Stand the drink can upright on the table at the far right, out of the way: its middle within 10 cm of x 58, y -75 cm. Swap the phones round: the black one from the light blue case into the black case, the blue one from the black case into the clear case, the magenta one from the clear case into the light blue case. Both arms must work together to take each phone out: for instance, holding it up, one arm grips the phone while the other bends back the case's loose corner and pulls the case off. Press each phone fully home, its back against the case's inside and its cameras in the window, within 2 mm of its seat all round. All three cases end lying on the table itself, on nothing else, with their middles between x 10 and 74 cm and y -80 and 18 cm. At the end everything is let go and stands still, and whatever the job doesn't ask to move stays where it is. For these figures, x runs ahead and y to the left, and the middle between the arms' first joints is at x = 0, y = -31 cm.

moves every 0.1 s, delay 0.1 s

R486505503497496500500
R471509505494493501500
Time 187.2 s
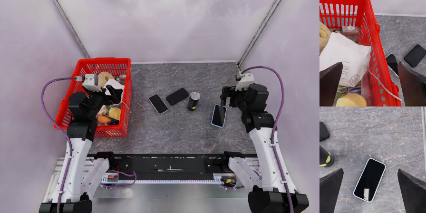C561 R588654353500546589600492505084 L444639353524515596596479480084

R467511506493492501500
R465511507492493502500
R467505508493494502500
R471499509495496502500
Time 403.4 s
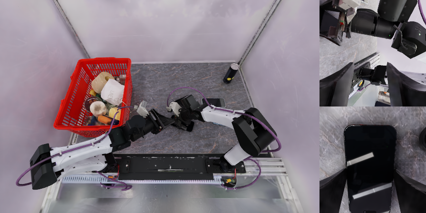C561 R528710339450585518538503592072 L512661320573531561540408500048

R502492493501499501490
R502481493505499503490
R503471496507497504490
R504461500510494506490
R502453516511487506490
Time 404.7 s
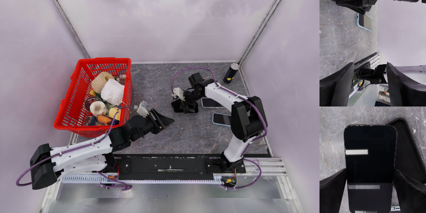C561 R535697360447585502502498600072 L512661320573531561540408500048

R502493523503467501490
R500492512503474502490
R499493507502477503490
R498491504501480503490
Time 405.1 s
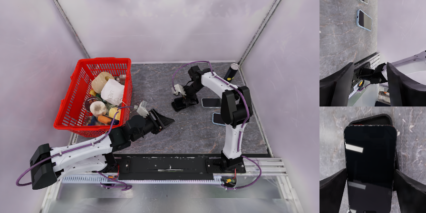C561 R537700370450586490477497597072 L512661320573531561540408500048

R497490508502482503490
R497490508502485504490
R497491501501488503490
R497491497500491503490
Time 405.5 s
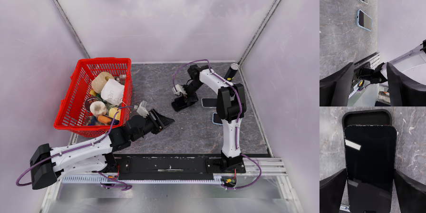C561 R538703374452586483464498593072 L512661320573531561540408500048

R495491497500493503490
R495491497500495503490
R495492499500496503490
R495491500500496503490
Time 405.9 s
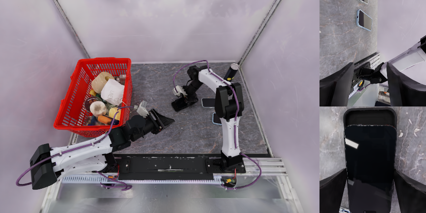C561 R538706374453586479460500592072 L512661320573531561540408500048

R495488500500496503490
R495486499501497503490
R495483498501497504490
R495484498502497504490
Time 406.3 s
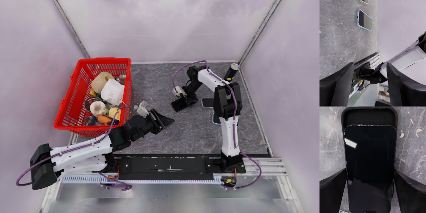C561 R538707374454586478459501591072 L512661320573531561540408500048

R495483498502497504490
R495483498502498504490
R495484498501498503490
R496484499502499503490
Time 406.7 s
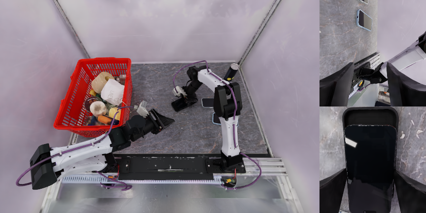C561 R538707374454586477458501591072 L512661320573531561540408500048

R496486500502499502490
R497489500
R498490500
R498490501
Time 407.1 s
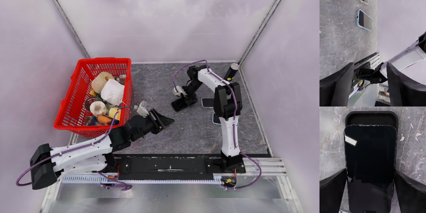C561 R537706373452585476457501590072 L512661320573531561540408500048

R498493502
R499497501
hold
R499503499
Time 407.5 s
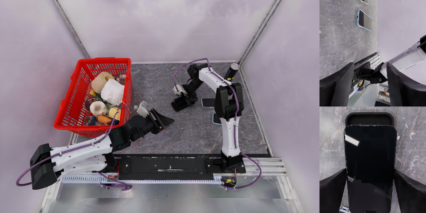C561 R537703374452585478457499590072 L512661320573531561540408500048

R499503499
R499503500
R500503500
R500503500
R500503500
R500503500
R501503500
R496504498
R492505496499498500490
R492505497
R491506496
R491506496498499499490
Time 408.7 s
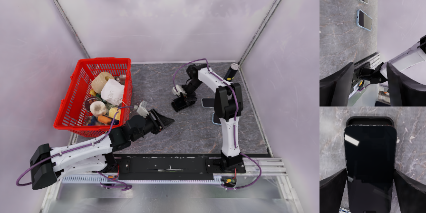C561 R535703373452585478455499590072 L512661320573531561540408500048

R491507497
R493507497
R496509499
R499511501498501499490
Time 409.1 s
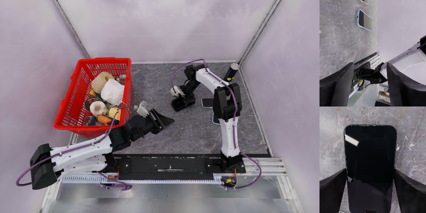C561 R533703372453585476454499589072 L512661320573531561540408500048

R500513501
R500515501497501499490
R500515501497501499490
R500515501497501499490
R499514501497501499490
R499513501497501499490
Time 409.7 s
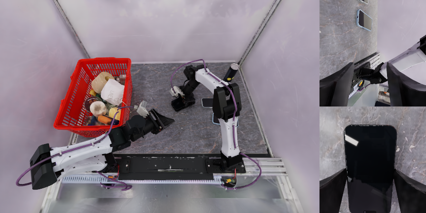C561 R533703372453585476454499589072 L512661320573531561540408500048

R499512501
R500512501497501499490
R500511500497501499490
R500507499
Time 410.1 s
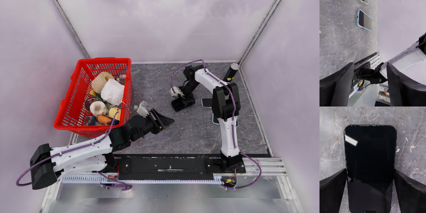C561 R532705372453585475454501589072 L512661320573531561540408500048

hold
hold
R500498501
R500498501
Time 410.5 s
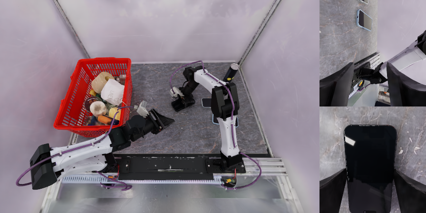C561 R533707372453585474455503589072 L512661320573531561540408500048

R500498501
hold
hold
hold
hold
hold
R501498501
R502498502
R502498501
R501499501
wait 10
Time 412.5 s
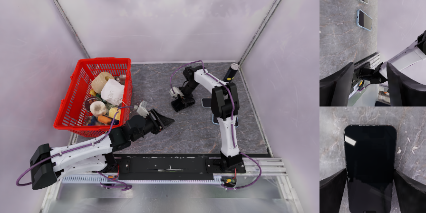C561 R532706372453585474454502589072 L512661320573531561540408500048

hold
R503500500
R504500500
R504500500
R503500499
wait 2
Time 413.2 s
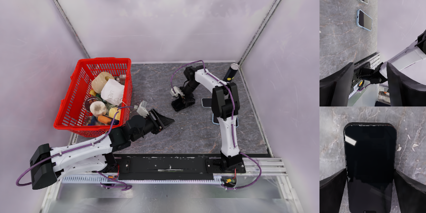C561 R533706372453585474454502589072 L512661320573531561540408500048

hold
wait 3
R500500500501500500514
R500500500501500500509
R500500500501500500509
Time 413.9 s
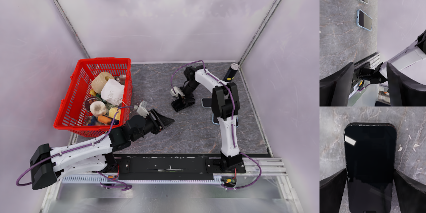C561 R533706372453584474454502589076 L512661320573531561540408500048

hold
hold
hold
hold
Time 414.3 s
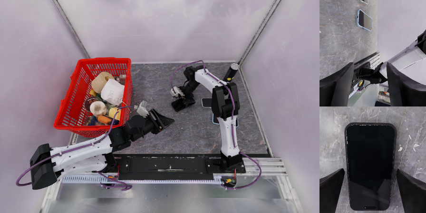C561 R533707372453584474454502589081 L512661320573531561540408500048

hold
R501493501502500501500
R503487502503500501500
R503488501503500501500
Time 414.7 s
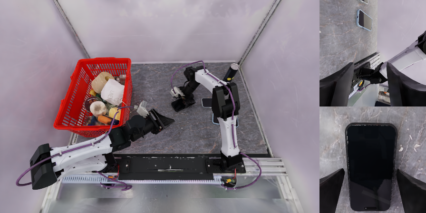C561 R533706372453585475454501589081 L512661320573531561540408500048

R503492501
R503498500
R502502500
R502503500
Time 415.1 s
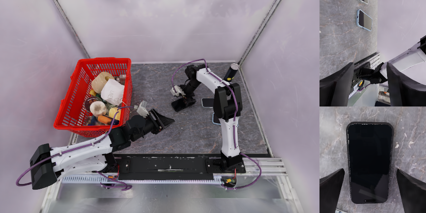C561 R534703372452585477454498589081 L512661320573531561540408500048

R501503499
R501503499
R500503499
R500503499
R500503499
R500503499
R500503499
R500503499
R500504499499500500460
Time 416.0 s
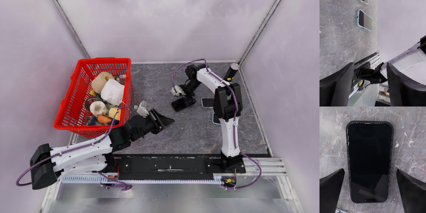C561 R534703373452585477454498589081 L512661320573531561540408500048

R500505499498500500460
R500506499498500499471
R500508499
R500511499
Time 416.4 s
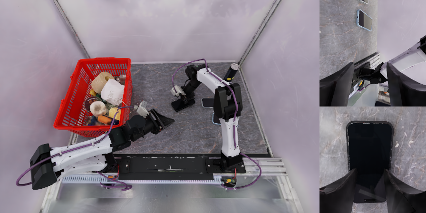C561 R534703373452585477454498589041 L512661320573531561540408500048

R500514499497500499500
R500516499496500499500
R500518500496500499500
R500514501497500499500
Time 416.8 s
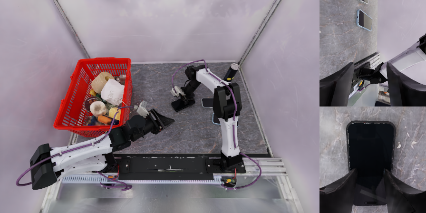C561 R534705372453585476454500589041 L512661320573531561540408500048

R499511502
R499511503498500499500
R500511503
R499511503
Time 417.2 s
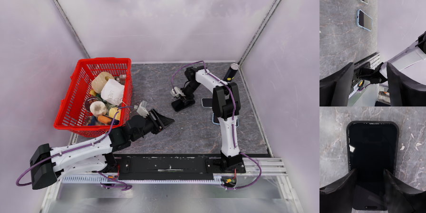C561 R534707372453584474454502589041 L512661320573531561540408500048

R500509502
R500508503
R500508502
R500508503
R500507502
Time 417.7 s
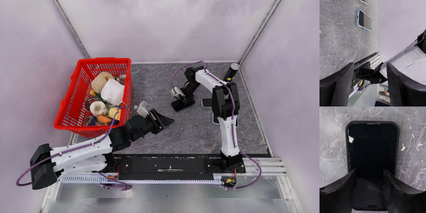C561 R534708372453584473454503589041 L512661320573531561540408500048

R500507502
R500507501
R500507501
R500507501
R500507501
R500507501
R500507501
R500507501
R500507501
R500499501502500500500
R500492501503500500500
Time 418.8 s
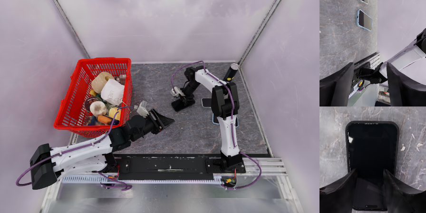C561 R534708372453584472455504589040 L512661320573531561540408500048

R500485500505500501500
R500478500506500501500
R501473500508500501500
R501468500509500502500
R500458501509500502540
R500448502510500502540
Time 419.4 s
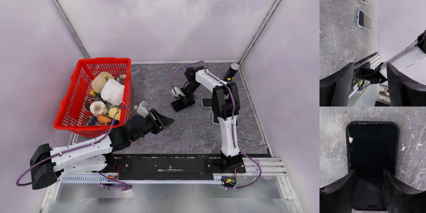C561 R534707372452584474455502589046 L512661320573531561540408500048

R500432502509500502532
R500418501508500502506
R500426500507500501500
R502443494505500501500
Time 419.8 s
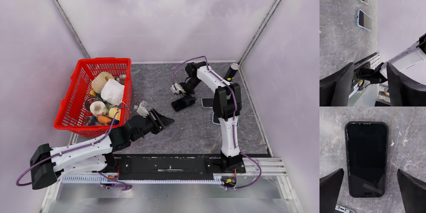C561 R533697375451584478455497589083 L512661320573531561540408500048

R504463487
R504472488
R503473491
R502473493504500500500
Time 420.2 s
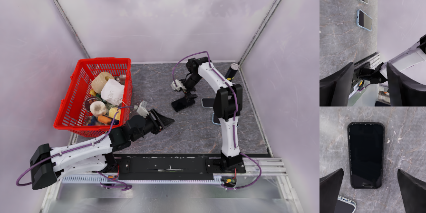C561 R534692374451584478455497589084 L512661320573531561540408500048

R502474494504500501500
R501478496504500501500
R501487498
R500498499
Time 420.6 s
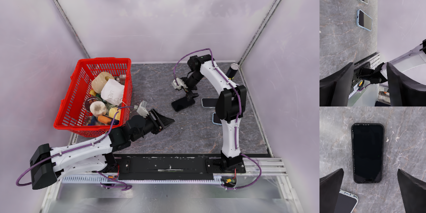C561 R534685373450585481455493589084 L512661320573531561540408500048

R500505500
R500506501
R500506501
R500506501
R500506501
R500506501
R500506500
R500505501
R500505501
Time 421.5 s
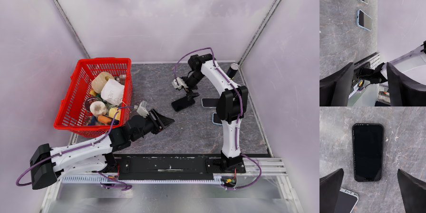C561 R534684372450585481455493589084 L512661320573531561540408500048

R499504502
R499503502
R499503501
R500502501
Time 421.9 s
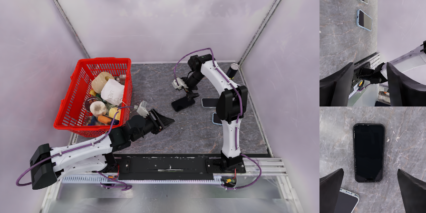C561 R534685372450585480455494589084 L512661320573531561540408500048

hold
hold
hold
hold
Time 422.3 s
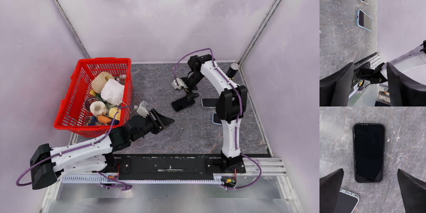C561 R534685372451585480455494589084 L512661320573531561540408500048

hold
hold
hold
hold
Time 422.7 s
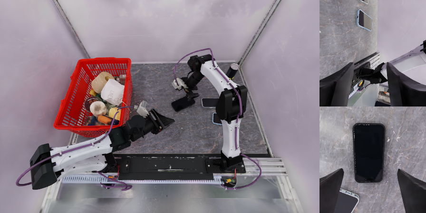C561 R534685372451585480455494589084 L512661320573531561540408500048

hold
hold
hold
hold
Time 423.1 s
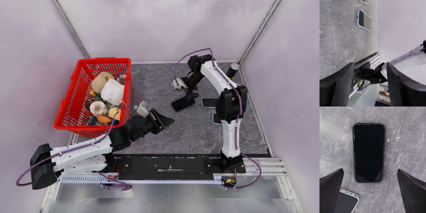C561 R534685372451585480455494589084 L512661320573531561540408500048

done
